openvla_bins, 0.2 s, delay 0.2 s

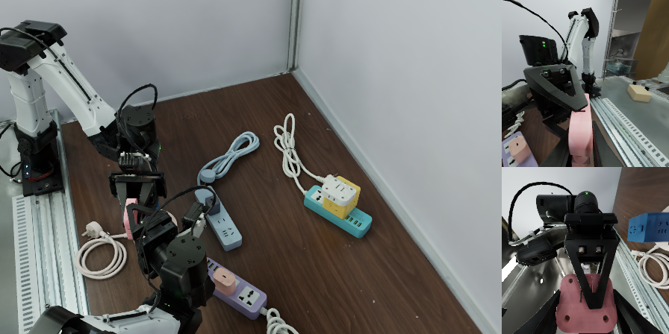R -202 96 851, -65 -55 53, -1 70 71, 64. L -212 95 863, 1 74 -67, -100 -2 -3, 23. Camera 896, 0 -69 -73

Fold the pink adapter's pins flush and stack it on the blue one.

128 128 128 128 128 128 63 127 125 131 127 127 127 61
